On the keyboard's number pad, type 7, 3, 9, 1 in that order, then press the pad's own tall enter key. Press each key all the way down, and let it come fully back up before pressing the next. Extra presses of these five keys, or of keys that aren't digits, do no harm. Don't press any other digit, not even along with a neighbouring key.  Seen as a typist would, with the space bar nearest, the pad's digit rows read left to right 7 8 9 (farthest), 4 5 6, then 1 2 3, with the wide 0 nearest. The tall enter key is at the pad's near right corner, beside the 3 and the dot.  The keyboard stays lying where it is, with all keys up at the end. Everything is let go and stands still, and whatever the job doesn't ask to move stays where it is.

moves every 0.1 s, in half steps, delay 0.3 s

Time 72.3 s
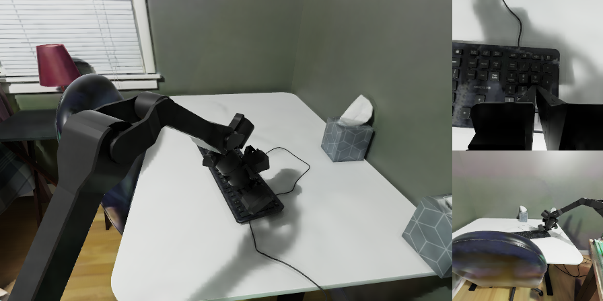C531 R524613380549584521540499409000

R500520500
R500508500
R498492500
R498474500
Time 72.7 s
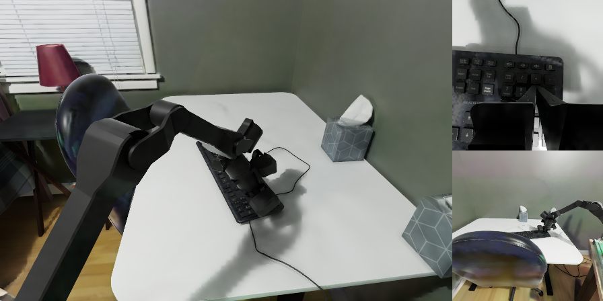C531 R526617381549584521541499409000

R478476510
R457484523
R444496529
R443498526
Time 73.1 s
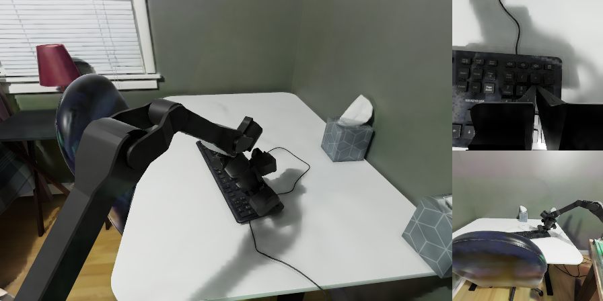C531 R525614381549585521541499409000

R462510518
R482520509
R496526501
R500528498
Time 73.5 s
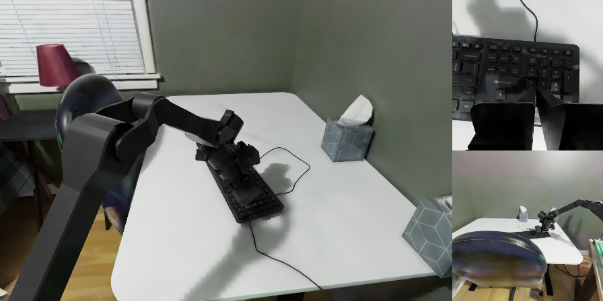C531 R514614387549585521541499409000

R500516498
R500506500
R500490500
R500474500
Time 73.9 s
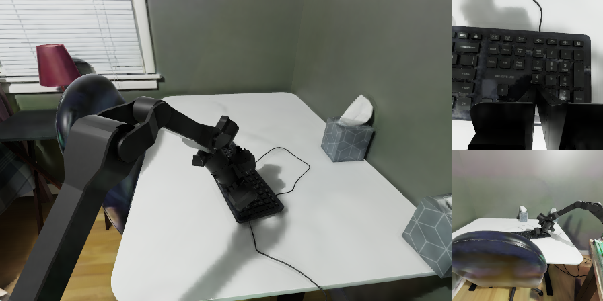C531 R514618387549584521541499409000

R503474474
R509482449
R512496433
R513498429
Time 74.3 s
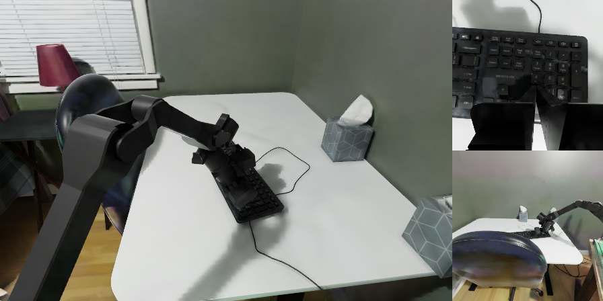C531 R514615386549585521541499409000

R506510454
R502518478
R499524496
R500528498
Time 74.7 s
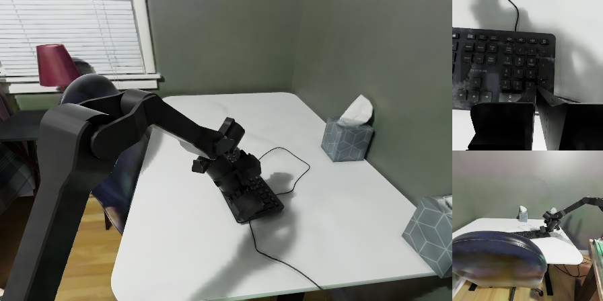C531 R516615373549585521541499409000

R500518500
R498508500
R500480500
R500454500
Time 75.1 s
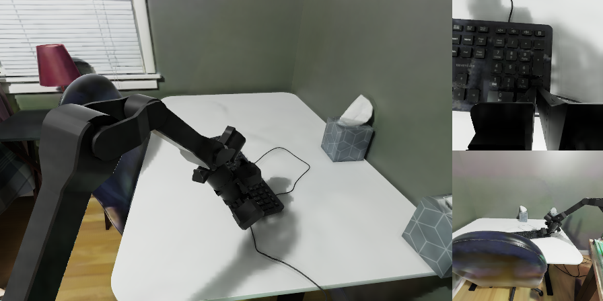C531 R516618372549584521541499409000

R500464500
R502486500
hold
hold
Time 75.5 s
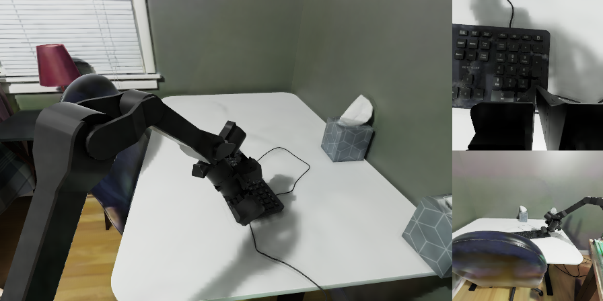C531 R516613373549584521541499409000

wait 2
R496480499500500500540
R492460497500500500540
R479436492500500500540
R470424487500500500540
